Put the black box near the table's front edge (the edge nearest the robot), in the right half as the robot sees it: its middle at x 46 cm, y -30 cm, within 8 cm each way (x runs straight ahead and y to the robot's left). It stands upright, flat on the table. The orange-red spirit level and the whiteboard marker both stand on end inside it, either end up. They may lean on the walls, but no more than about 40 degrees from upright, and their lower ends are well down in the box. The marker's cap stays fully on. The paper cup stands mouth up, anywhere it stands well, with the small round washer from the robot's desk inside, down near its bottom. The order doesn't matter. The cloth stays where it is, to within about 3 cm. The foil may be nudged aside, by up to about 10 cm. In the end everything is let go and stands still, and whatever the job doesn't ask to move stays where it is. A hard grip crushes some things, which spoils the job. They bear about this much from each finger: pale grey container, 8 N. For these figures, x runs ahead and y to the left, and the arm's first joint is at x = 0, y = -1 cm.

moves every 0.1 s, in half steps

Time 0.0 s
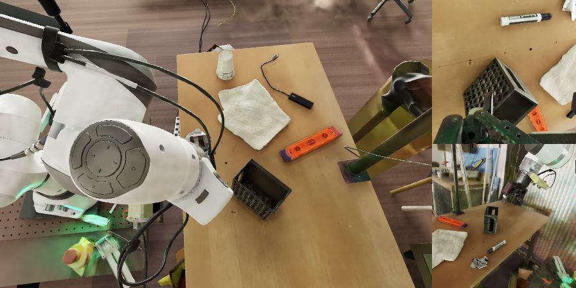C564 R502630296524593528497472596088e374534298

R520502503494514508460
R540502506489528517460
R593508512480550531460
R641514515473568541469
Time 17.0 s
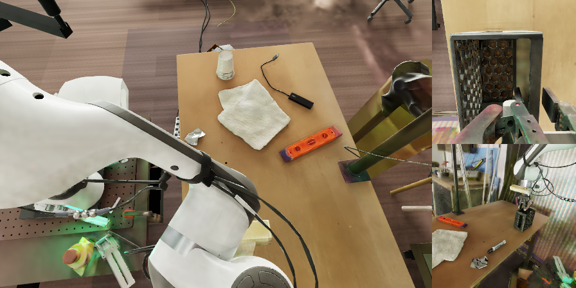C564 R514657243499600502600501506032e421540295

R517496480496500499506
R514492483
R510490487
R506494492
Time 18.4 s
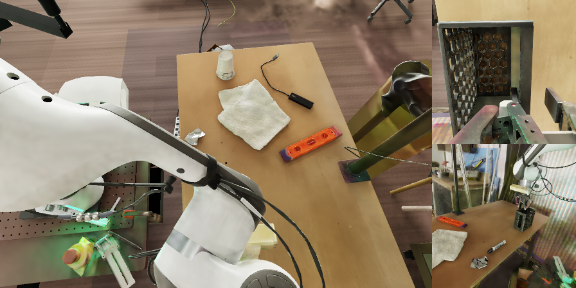C564 R516657241499600500600501506035e422540294

hold
R493478499
R489456500
R480414503
R472376508
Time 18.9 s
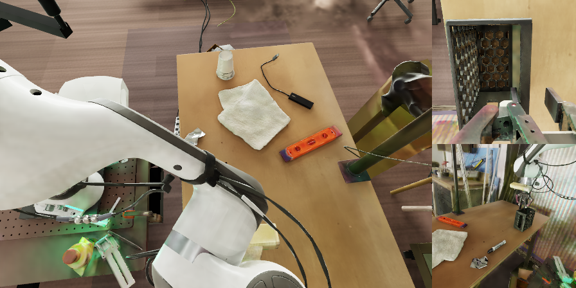C564 R516651240498600499600502506035e420539295

R456380561516500499505
R440398610530500499505
R430462654544500499500
R429520684551500497500
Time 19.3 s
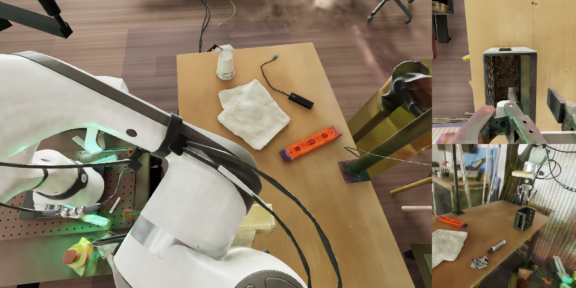C564 R509637252496599512600503505041e410536296

R426572692554500497500
R426602689555498499500
R427616679554498497500
R433620668552500496500
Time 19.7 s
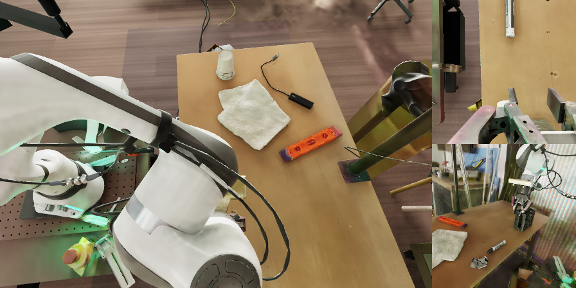C564 R498650279492592538600506507041e406535298

R450612634545502495500
R466604605538504493500
R484574561524504493500
R497546531511504492500
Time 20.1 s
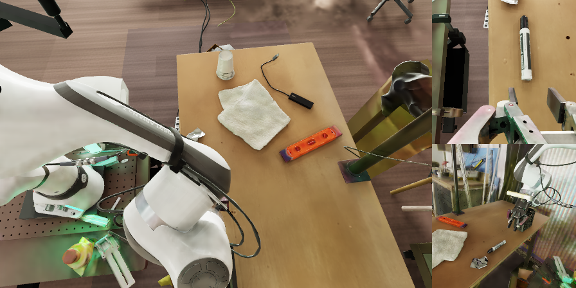C564 R492664294491583555600506508040e410536298

R506524511504502490500
R510510507501502490500
R508506506500504489500
R508506506500504492500
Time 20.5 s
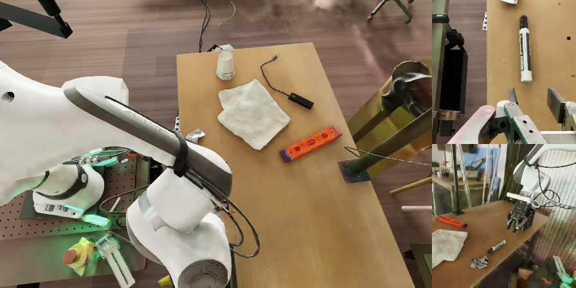C564 R492665294492582556600505507040e412536298

R504506504499504493500
R499504504
hold
R496496501
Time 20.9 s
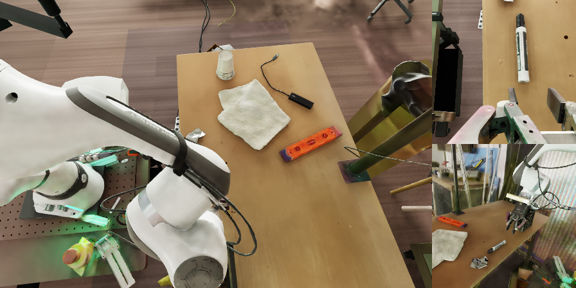C564 R493667295494583556600503506040e412536298

R497494500
R499494499
R500496500
hold
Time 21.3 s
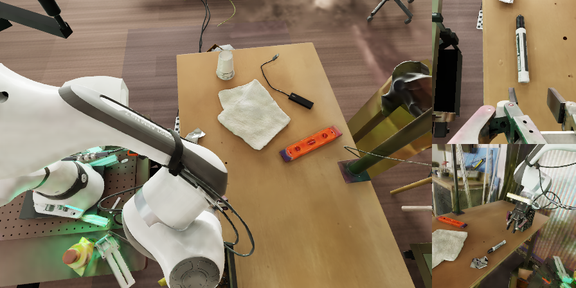C564 R493665295495583556600502506040e411536298

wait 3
R500516508
R499528518
R498552535
R500570548
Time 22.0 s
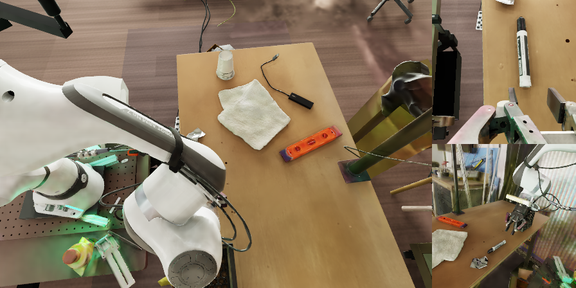C564 R492668298496583556600501505040e411536299

R500578551
R500580548
R501564535
R504546524
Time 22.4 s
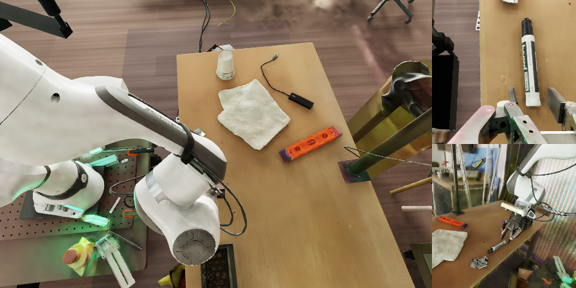C564 R491678305495583556600502506040e416537300

R506530511
R507520504
R507518501
R506520500
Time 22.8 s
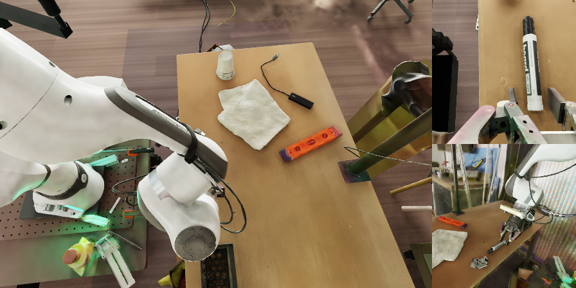C564 R491680306495583556600502505040e418538301

R506520500
R506520500
R506518500
R507514501
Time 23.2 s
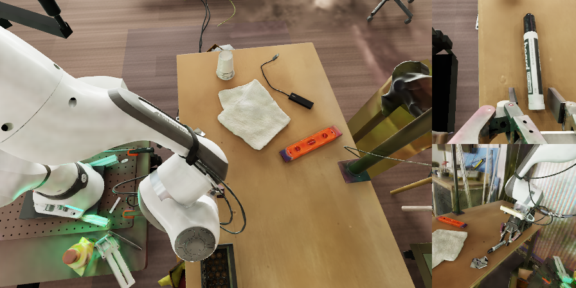C564 R491681306495583556600502505040e419538301

R507512501500498500460
R507512501501498499460
R507512501501498499463
R507510501501498501471
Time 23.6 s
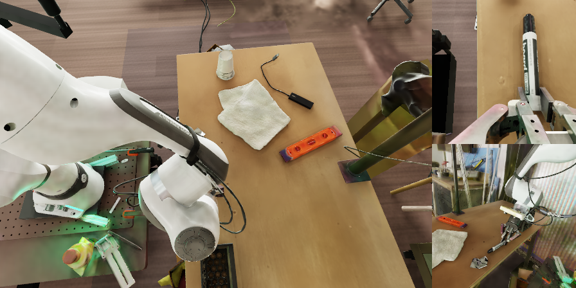C564 R492681306496583556600501506019e420538301

R504510499500498503480
R503510497500498503483
R501510496500498503483
R500510497500500503483
R499510496
R499510496
R499510496
R499510496
R499510496
R499510496
R499510496
R499510496
R499510496
R499510496
R499510496
R499510496
R500494494
R500476494
R503426475487500501490
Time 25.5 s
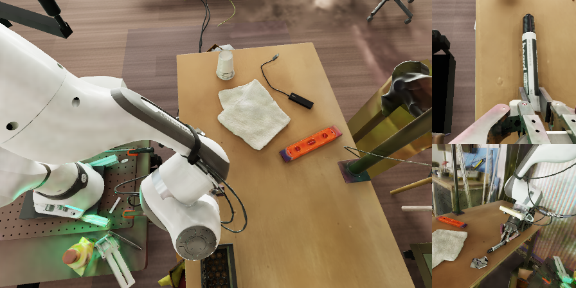C564 R492681306496583555600501507017e418538301

R506378455476500501490
R512336424462500498490
R513312405453504496490
R506312387446504494490
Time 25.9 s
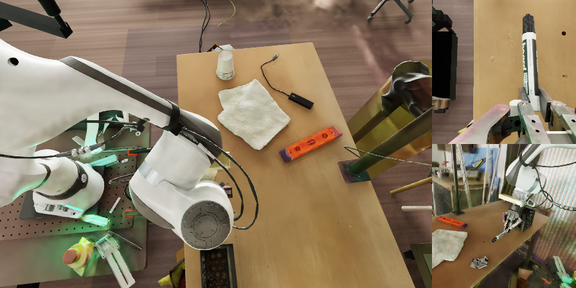C564 R497664296496593537600501509017e406535300

R499324374442506496490
R498342364438506497490
R501354359436506498490
R503364353432506500490
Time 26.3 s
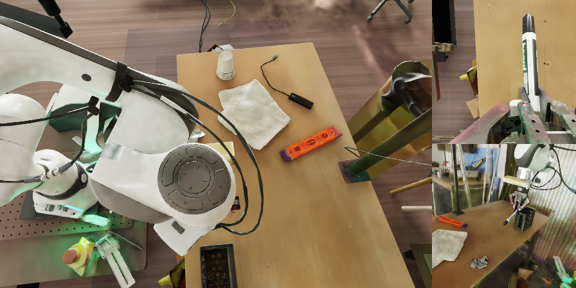C564 R500641276501600507600498509017e391533301

R505370346429506500490
R508376340425508498490
R508378335422508498490
R508388332418508497490
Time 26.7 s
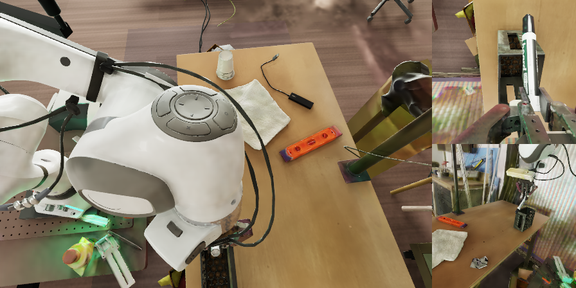C564 R504625254504595470600499509017e388533303

R509398333414508495490
R506430364422508495490
R508460397432506494490
R506482438456506496490
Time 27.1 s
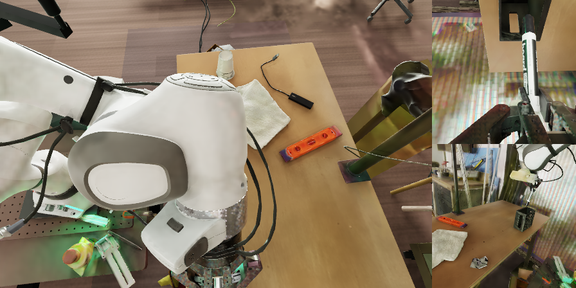C564 R505616236504578437600500508017e390533304

R502492462476504496490
R496490476487504496490
R493484479490502496490
R492482480493502496490
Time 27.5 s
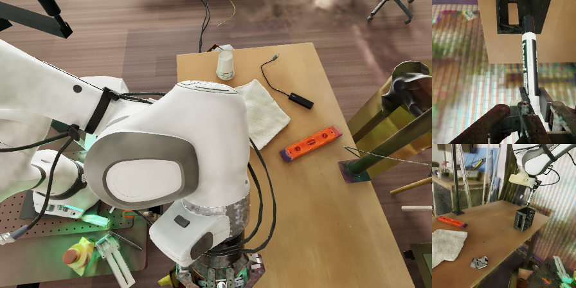C564 R506617234504574433600501507017e392533304

R492482480493502496490
R492486486494502497490
R492488491
R493492499
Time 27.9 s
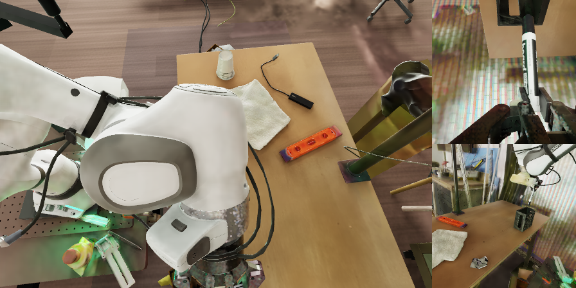C564 R506615232505572431600499506017e392533304

R494496503
R494498503
R494502503
R496502501
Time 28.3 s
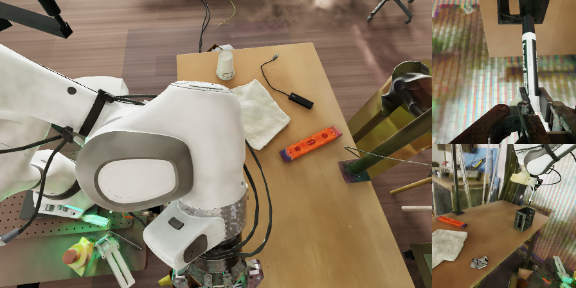C564 R505615232505572431600499506017e391533304

hold
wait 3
R501514499
R501528499
R501564499
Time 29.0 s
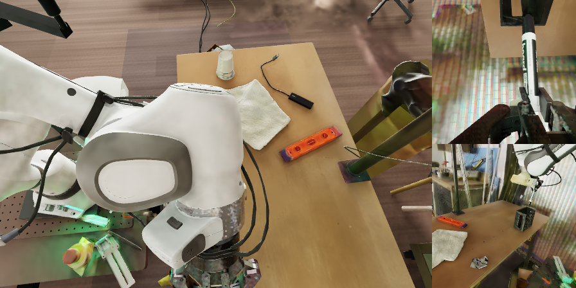C564 R504616232505572431600499506017e391533304

R504596499
R508622497
R511636497
R513640496
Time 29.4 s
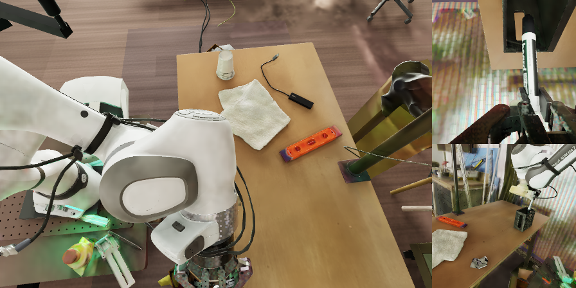C564 R503632233505571430600499506017e397533303

R513640496
R514622494
R514606494
R513574493
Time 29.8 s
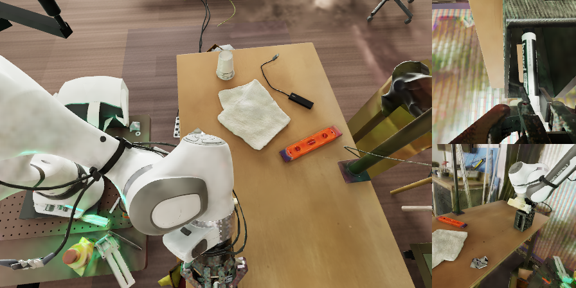C564 R503649233504572430600500506017e406534300

R513550493
R513528493
R514514492
R513508490501500499514
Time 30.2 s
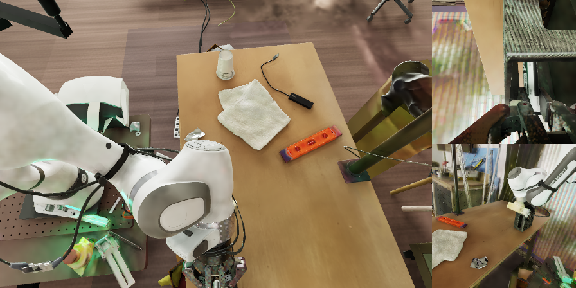C564 R503653234504572431600500506017e409535299

R513506490501500499508
R513506490501500499508
R513506490
R513506490
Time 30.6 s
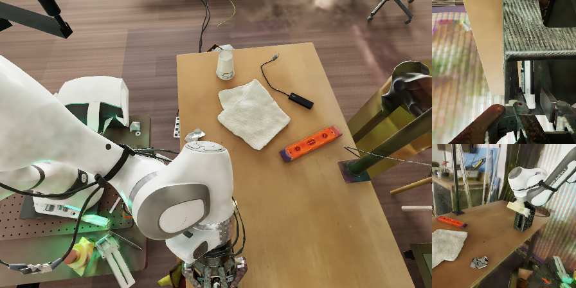C564 R504653233505572431600499506025e409535299

R513504493
R510504496
R506502500
hold
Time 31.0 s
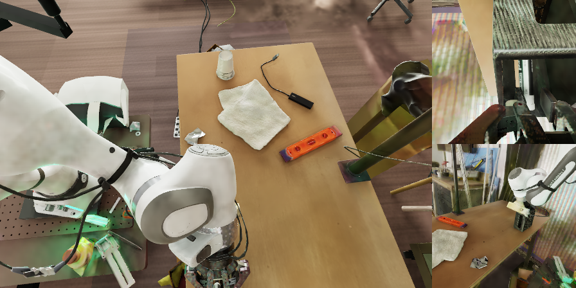C564 R505654232505572431600499506025e411536298

hold
R500498503
R500498503
R500498503
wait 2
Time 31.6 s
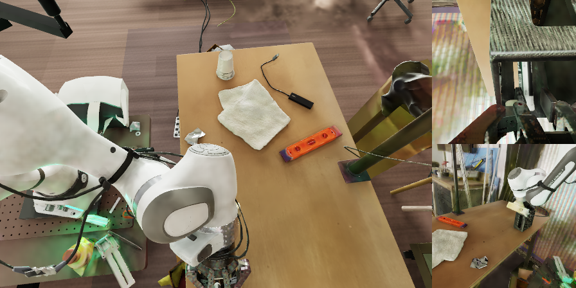C564 R505654232505572431600499506025e411536298

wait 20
R497478506
R497458508
R498420521
R503392534
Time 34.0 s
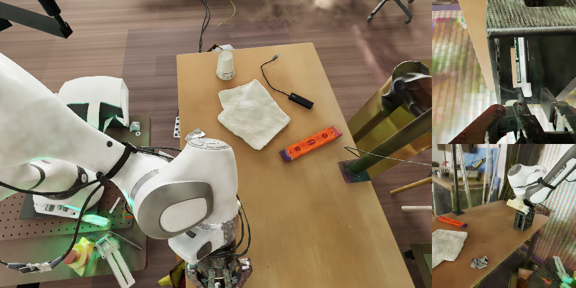C564 R506648233505572430600498506025e408535299

R532410581517514503540
R565440622533526502540
R593480653547536502540
R612510665554542500532
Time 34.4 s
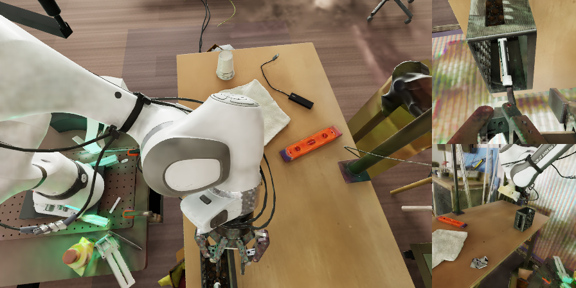C564 R512636251499581442600496492048e406534303

R624532662557546500524
R631544658557546497515
R637550655555548493507
R635552656557552489500
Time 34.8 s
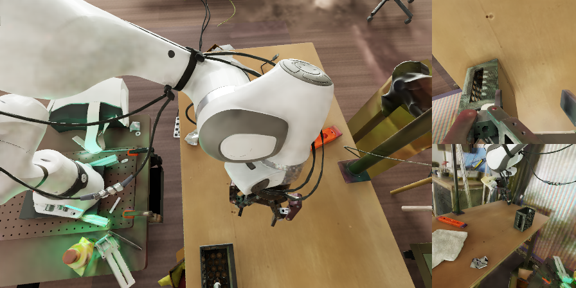C564 R528640275493595468595497469068e419538303

R635552659555554485500
R634550660555554482500
R632548662552554476500
R635550662552556471500
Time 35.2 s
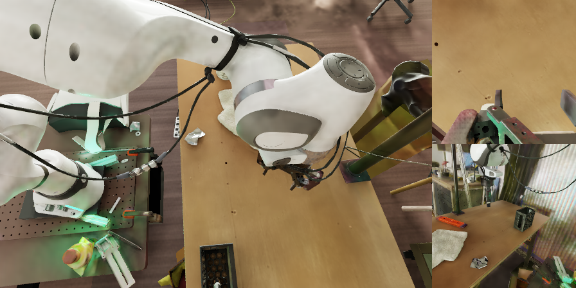C564 R545645300499600496584499445068e431544304

R636554660550558465500
R635558659551560461500
R629564653548564455500
R622570646550566451500
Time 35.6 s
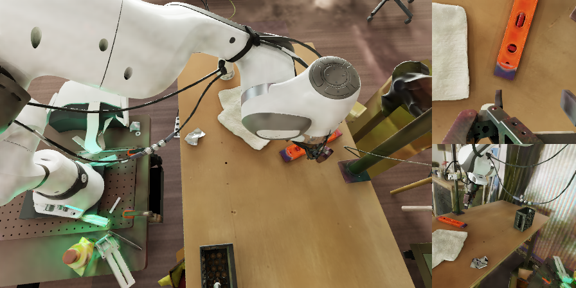C564 R564651325523596517565498424068e438548306

R591572612540560455500
R563570578534554461500
R535552536523538475500
R518532507514524486500
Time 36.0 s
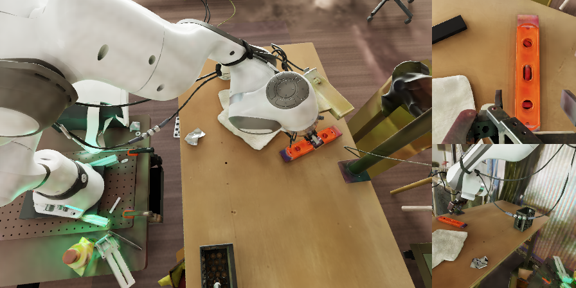C564 R573660339545586524548500412068e443553310

R509514492509516494500
R507504487507512499500
R504504490506510500500
R503506489506508500500
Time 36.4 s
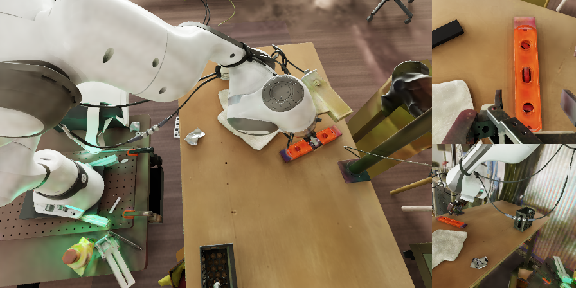C564 R574660338547585524545501411068e443553310

R501506490504506499500
R501506493
R500506497
R500506503
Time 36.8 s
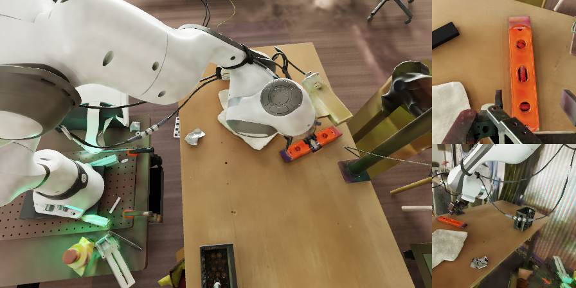C564 R574660337548585524542502409068e444553309

R500504503
R500504503
hold
hold
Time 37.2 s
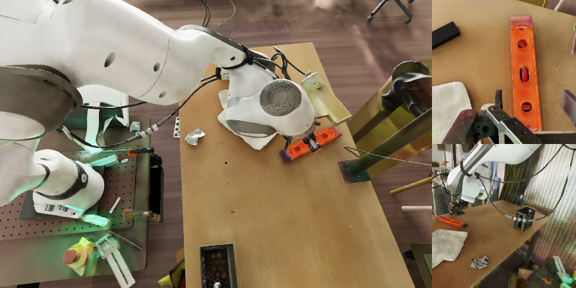C564 R574661337548585524542502409068e444553309

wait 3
R503516497
R504534496
R504564493
R506588492500498500500
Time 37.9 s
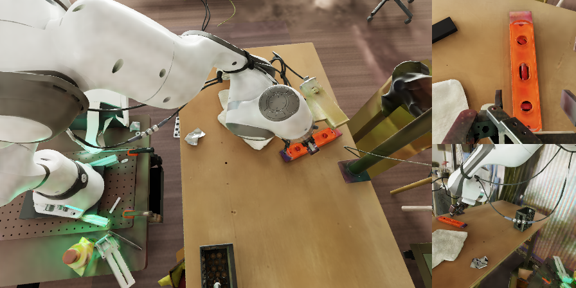C564 R574666337548585524543502410068e446555308

R506596494
R507596496
R510570501
R513546504
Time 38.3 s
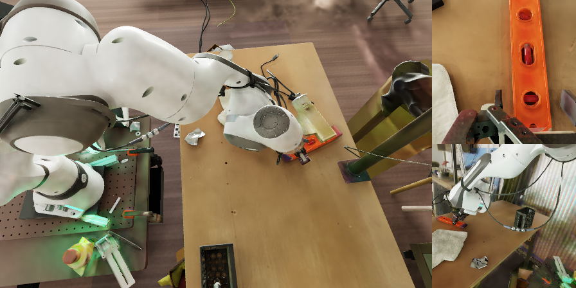C564 R572680335547585524543502410068e451561307

R517522506
R517508506
R516502504
R516500504
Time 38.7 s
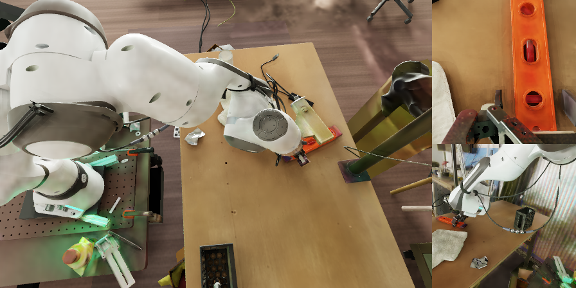C564 R573682336547585524543502410068e453563307

R514500503
R514500503
R514500503500498500460
R514500503500498500460
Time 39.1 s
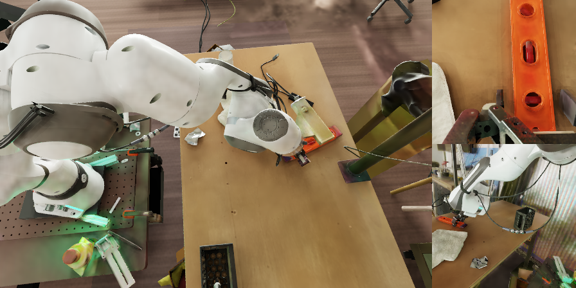C564 R573682335547585524543502410061e453563307

R513500504500498500460
R507502504500498500460
R503502503501498501460
R499502504500498503460
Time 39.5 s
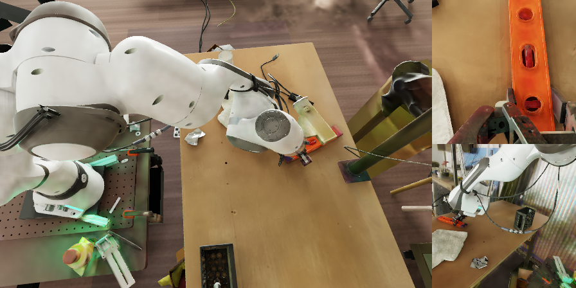C564 R575682336548584524543501410043e454564307

R497502503500500503460
R496502501500500503460
R496502501
R496502501
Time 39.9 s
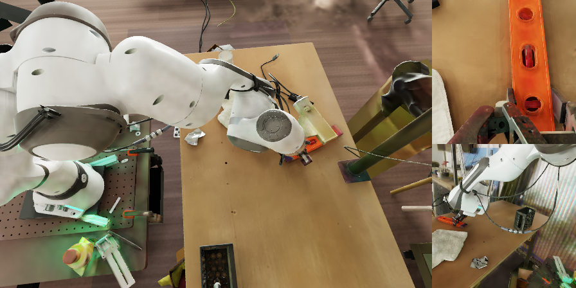C564 R575682336547584525544502410043e454564307

R496502501
R494502500
R494502500
R494502500
